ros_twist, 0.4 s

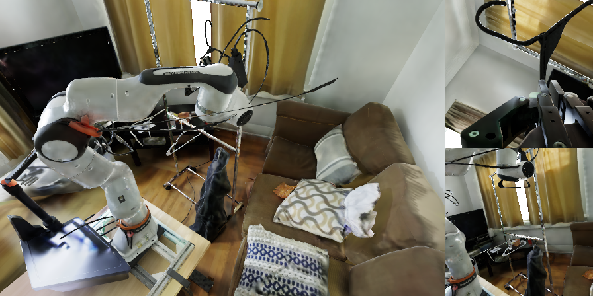R 477 -60 997, 51 84 21, 43 -3 -90, 6. Camera -196 -585 1303, 62 40 -68, 54 -84 0

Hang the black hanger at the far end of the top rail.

twist: {linear: {x: 0.098, y: 0.059, z: 0.161}, angular: {x: 0.08, y: -0.08, z: -0.25}}
gripper: {position: 0.000}
